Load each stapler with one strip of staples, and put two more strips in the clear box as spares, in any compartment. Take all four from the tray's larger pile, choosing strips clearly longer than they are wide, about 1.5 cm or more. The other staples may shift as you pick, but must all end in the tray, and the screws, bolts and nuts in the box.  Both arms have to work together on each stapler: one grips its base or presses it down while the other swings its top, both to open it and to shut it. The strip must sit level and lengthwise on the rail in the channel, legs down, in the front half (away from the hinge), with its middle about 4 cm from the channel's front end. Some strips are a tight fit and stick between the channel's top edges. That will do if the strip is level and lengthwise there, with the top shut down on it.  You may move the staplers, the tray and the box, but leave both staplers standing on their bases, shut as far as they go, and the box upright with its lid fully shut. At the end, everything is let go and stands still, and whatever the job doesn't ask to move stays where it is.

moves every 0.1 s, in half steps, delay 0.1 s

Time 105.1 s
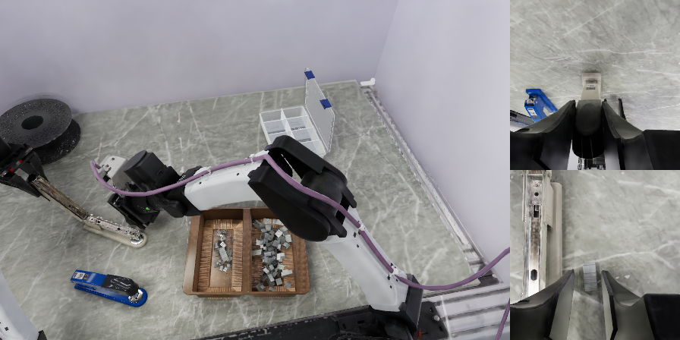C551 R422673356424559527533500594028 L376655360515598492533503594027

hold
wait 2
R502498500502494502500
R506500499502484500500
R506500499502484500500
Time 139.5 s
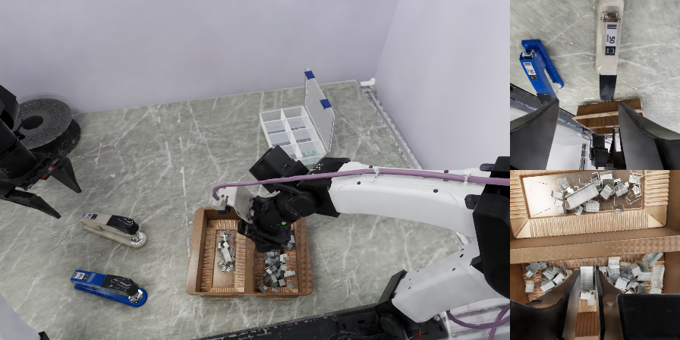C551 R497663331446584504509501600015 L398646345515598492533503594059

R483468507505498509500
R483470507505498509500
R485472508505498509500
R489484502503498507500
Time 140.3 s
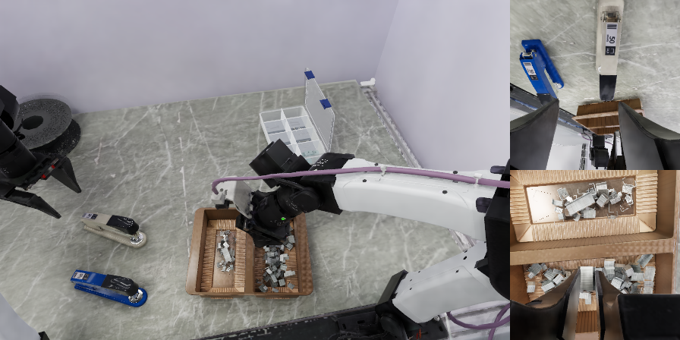C551 R495659332443582506509499600015 L398646345515598492533503594059

hold
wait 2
R499480506500502500500
R499458508500504500500
R501450557503530496500
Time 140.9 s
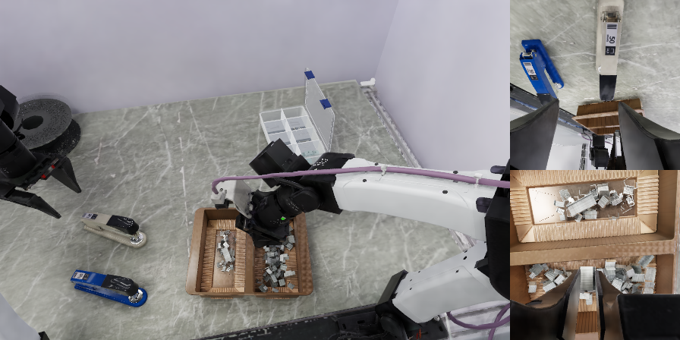C551 R495658332443582505509499600015 L398646345515598492533503594059

R506456602503556492500
R517474645502584486500
R526496666499598480500
R535512670497602479500
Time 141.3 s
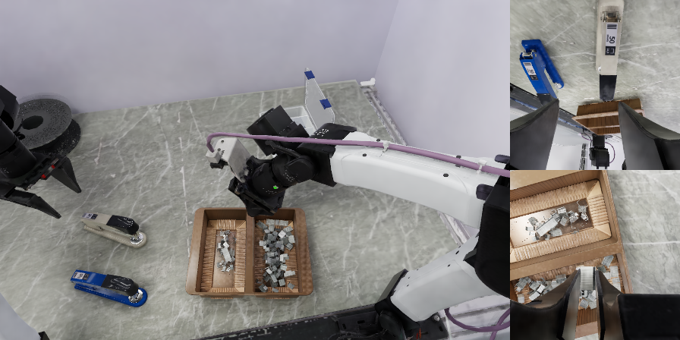C551 R492648347444580521531496595015 L398646345515598492533503594059

R541514673499600480500
R551518670501594482500
R558524669503588484500
R569534663503580484500
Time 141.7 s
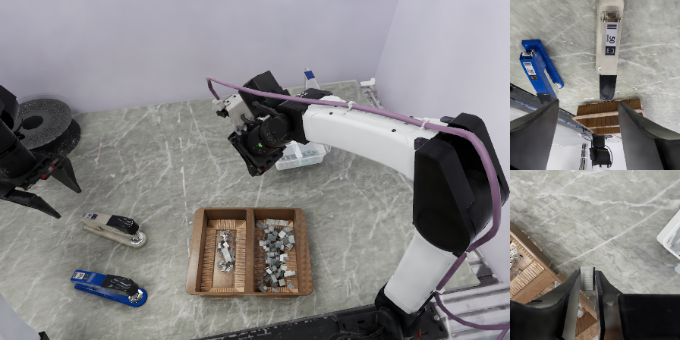C551 R494648374463583542568494573015 L398646345515598492533503594059

R575542660503574484500
R580548657501568484500
R580550657501566484500
R572546629500556486500
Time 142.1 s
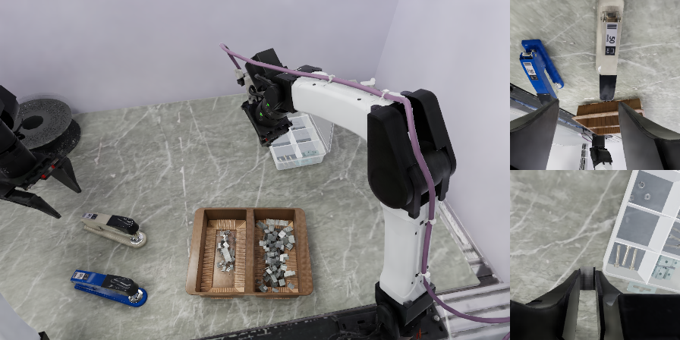C551 R501653400481583552588491546015 L398646345515598492533503594059

R565540602500548486500
R549530550498532488500
R535518520498522489500
R528514503498514489500
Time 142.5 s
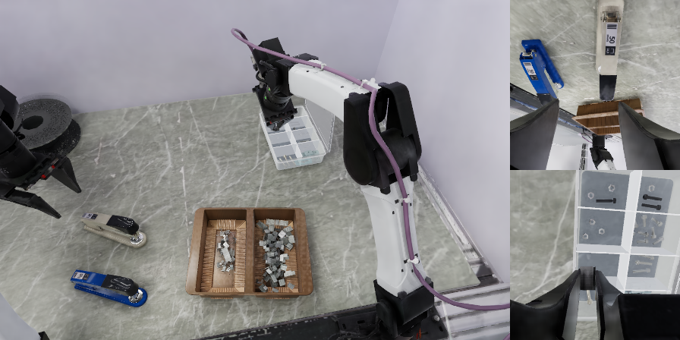C551 R507657416493583555595488529015 L398646345515598492533503594059

R524512500497512491500
R522512502499510492500
R522510502499510492500
R520510501499508492500
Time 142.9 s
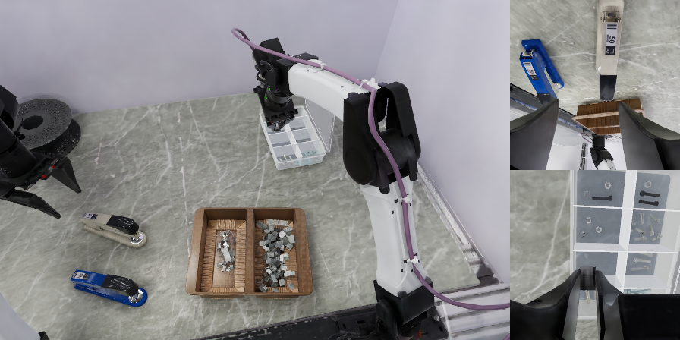C551 R508657416496584555596488527015 L398646345515598492533503594059

R516510501499506494500
R512510502499504496500
R506508501
R502506500
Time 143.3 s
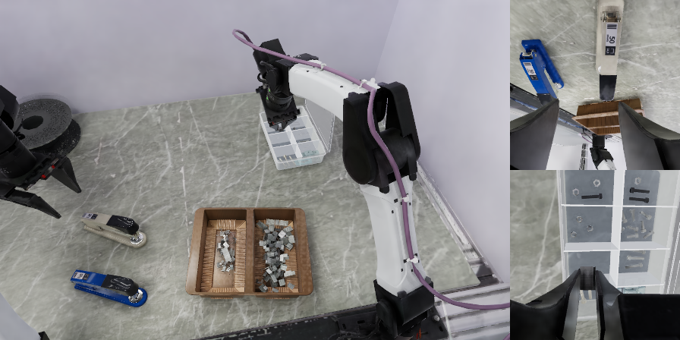C551 R510658417500584555596485523015 L398646345515598492533503594059

hold
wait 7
R500520498
R505542497
R505556495
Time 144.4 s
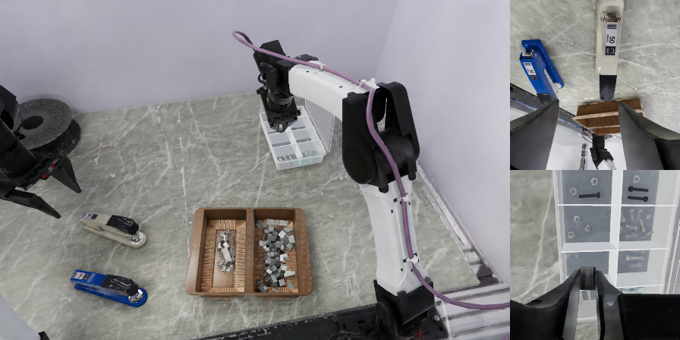C551 R511659417500584555596484523015 L398646345515598492533503594059

R505560495
R499548504
R496544510
R496536510504500503514
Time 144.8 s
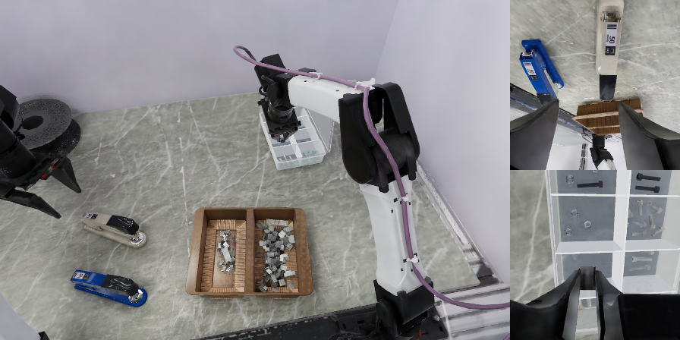C551 R512667415501584554596484523015 L398646345515598492533503594059

R499528506502500502510
R499520504502500502507
R500512502
R500512500
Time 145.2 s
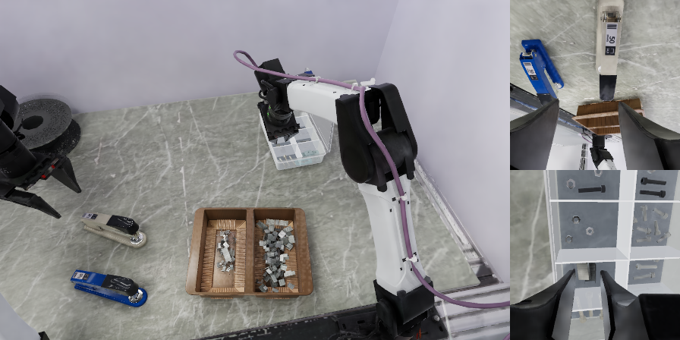C551 R512669416501584555596484523025 L398646345515598492533503594059

R500512498
R500510498
R500488500
R498466502
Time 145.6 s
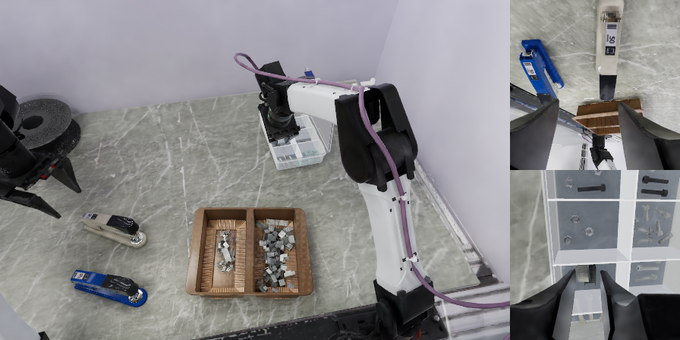C551 R512671416501584555596484523025 L398646345515598492533503594059

R498436500
R498406500
R502362486517492505507
R509334469531486509507
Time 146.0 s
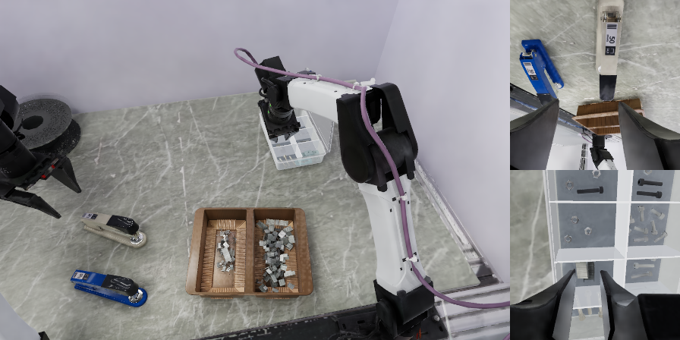C551 R512667417501584555596485523025 L398646345515598492533503594059

R521314449542482513513
R520294455554478517508
R533314481552480517513
R553352498541482511508
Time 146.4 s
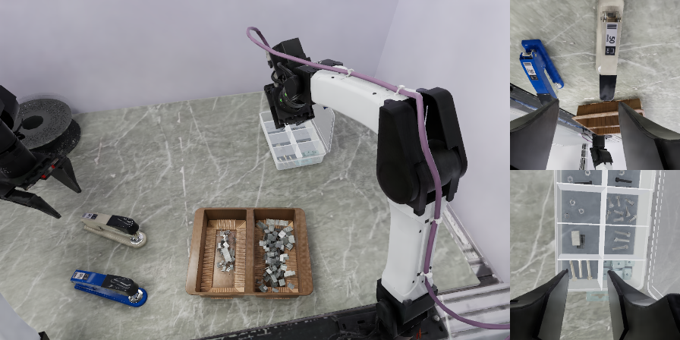C551 R516644408493574567595486526040 L398646345515598492533503594059

R583402515525488506513
R598436518512490500507
R585454512506490499508
R564454504504488499500
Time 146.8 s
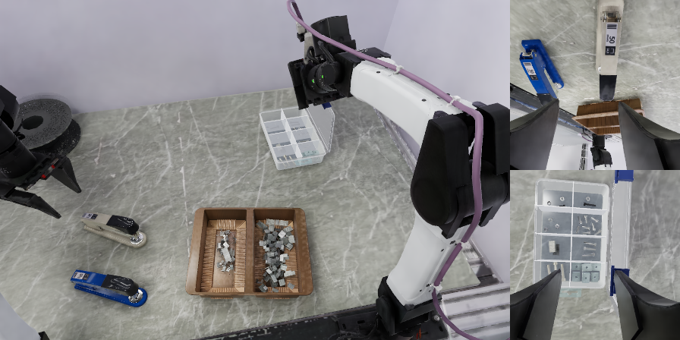C551 R530631411489565575596487525053 L398646345515598492533503594059

R525454494506486499500
R502452490506486501500
R491450490508488501500
R491450490508492501500
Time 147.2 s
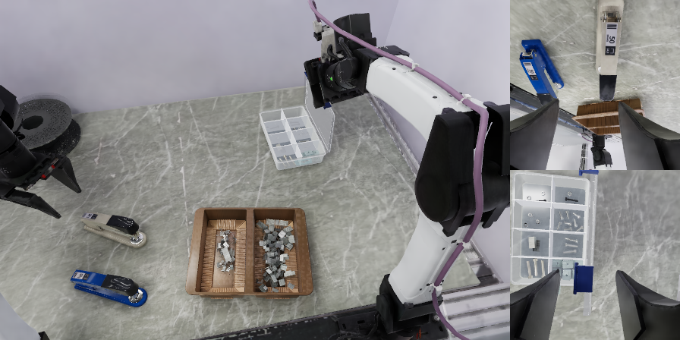C551 R537631412488567574595486527056 L398646345515598492533503594059

R493448493510494502500
R495448493510494502500
R495450495510496502500
R494464497508496501500
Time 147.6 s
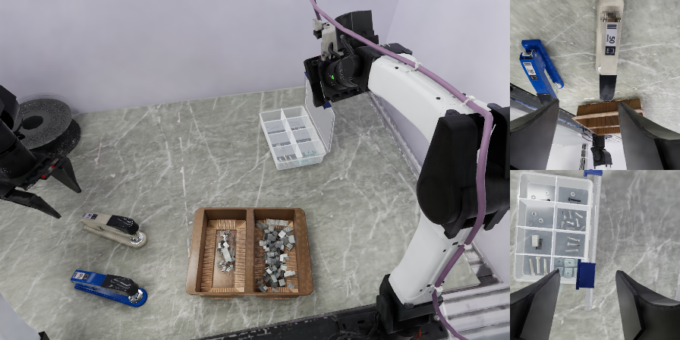C551 R536628412486565575595486529056 L398646345515598492533503594059

R496488499
R498510500
R498518500
R498516502
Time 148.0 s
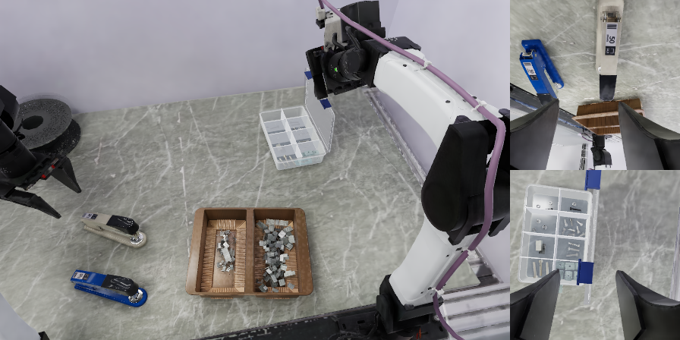C551 R536623411485562577594486530056 L398646345515598492533503594059

R498516502
R500514502
R502514502
R502514502
R500514502
R500512502
R500510500
R500504500
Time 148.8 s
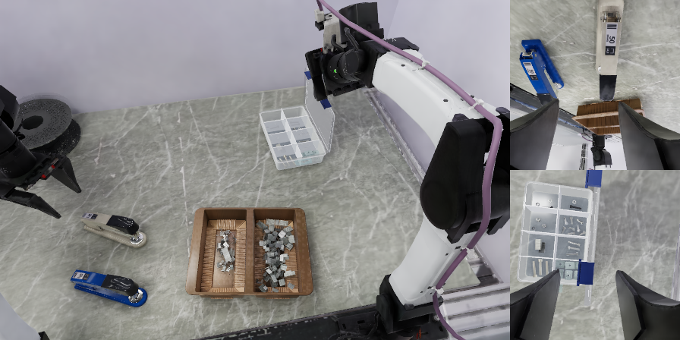C551 R536624412485563576594486530056 L398646345515598492533503594059

hold
hold
R502524502
R503548505
R493562503501498494495
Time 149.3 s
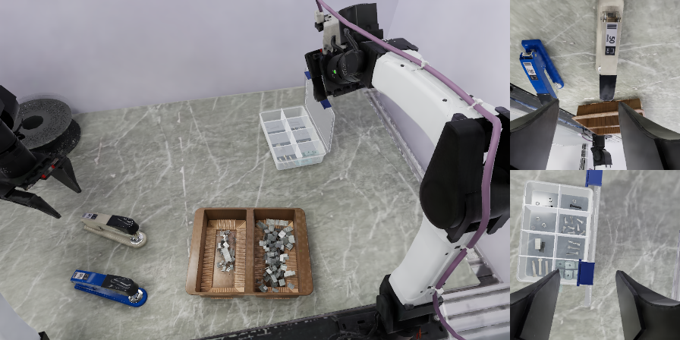C551 R536626411485564576594486530056 L398646345515598492533503594059

R479558505506494489495
R450536506519484473492
R423524502527476456493
R409522497531472444493
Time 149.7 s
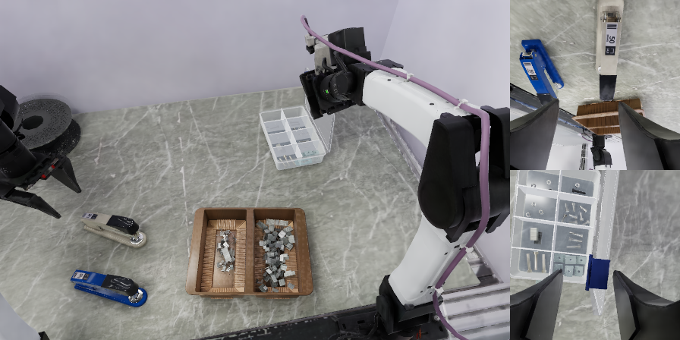C551 R533637409486566574592480535049 L398646345515598492533503594059

R411524498534472439500
R429532503535476435500
R442542505537478433500
R448546506537478433500
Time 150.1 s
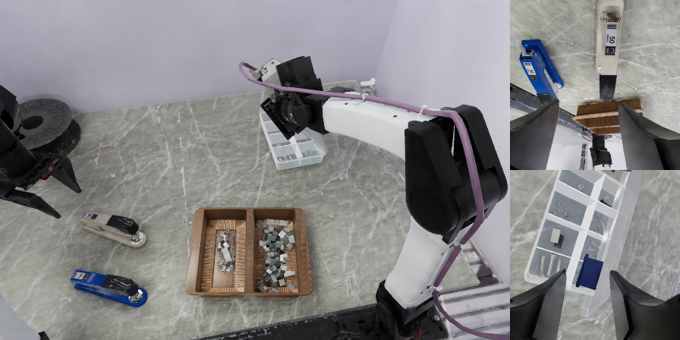C551 R516645405489561578574452548044 L398646345515598492533503594059

R448548506539478433500
R458544511538480443500
R464544512536484451500
R475536514529492468500
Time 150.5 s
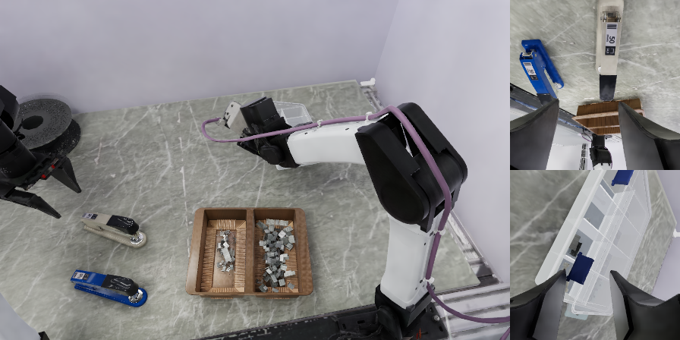C551 R507659403493555583546428552044 L398646345515598492533503594059

R481530515526498480500
R485520516522502491500
R486518512519502497500
R471512501514504500505
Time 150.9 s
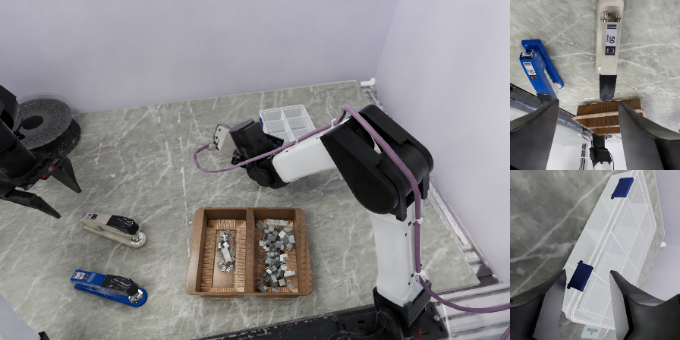C551 R504667404496550586534420549044 L398646345515598492533503594059

R457508493512504502505
R466474474510504502500
R480436462509506506500
R502406448509506508500
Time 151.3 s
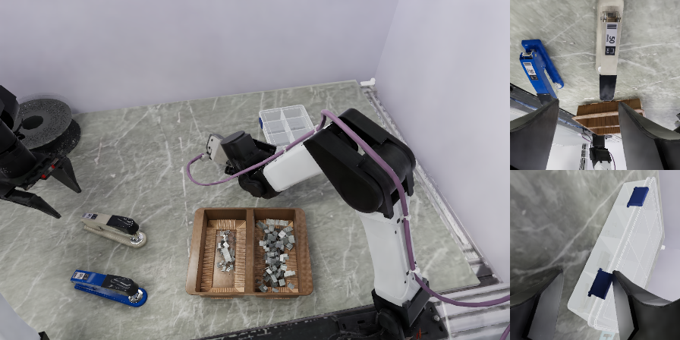C551 R499671401496549587531418548049 L398646345515598492533503594059

R526378437509508508500
R536380441509510506500
R535400449507510505500
R528446466502508500500
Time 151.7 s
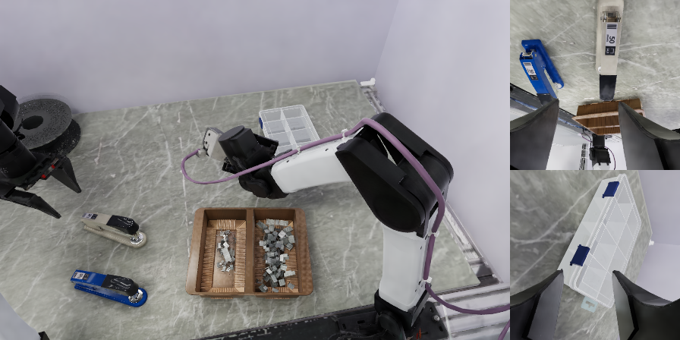C551 R500656394493545589534417545049 L398646345515598492533503594059

R525484474499508496500
R521498483499508496500
R516494486500506498500
R512490490502506500500
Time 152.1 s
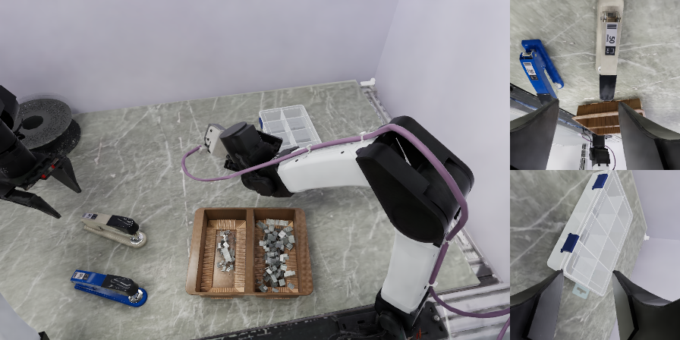C551 R501653391495546589534417545049 L398646345515598492533503594059

R510488491502506500500
R509486493502506500500
R507484495
R504486499
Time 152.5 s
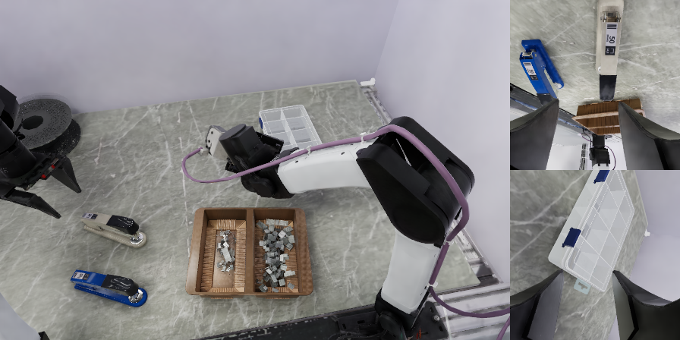C551 R502653390497546589534417545049 L398646345515598492533503594059

R502490500
hold
hold
hold
